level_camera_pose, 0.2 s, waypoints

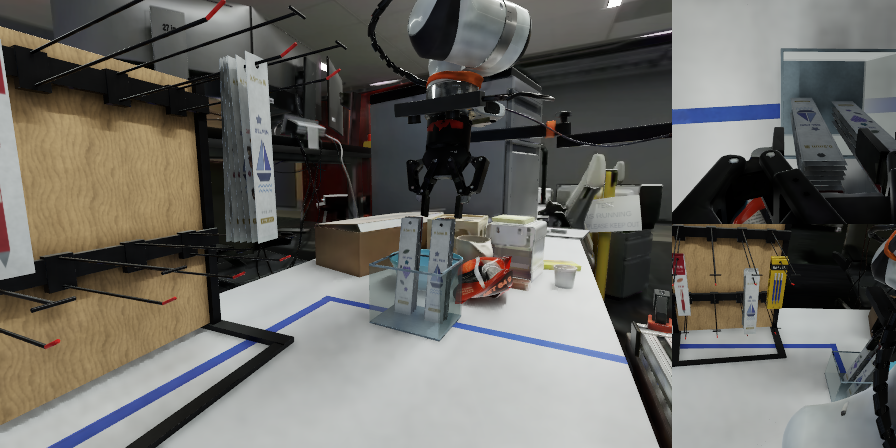R 184 65 596, -12 98 -16, -80 0 60, 53. Camera 267, 0 13 99, 100 2 0
R546516399488598484420500560053

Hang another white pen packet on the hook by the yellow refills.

R546519400488598484420500560053
